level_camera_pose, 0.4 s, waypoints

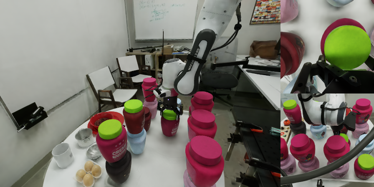R 140 505 638, 0 100 -1, 90 0 -44, 81. Camera 638, -3 46 89, 100 6 0
R535626409500600499590500456081

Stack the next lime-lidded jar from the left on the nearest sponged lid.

R535608409500600499590500456042
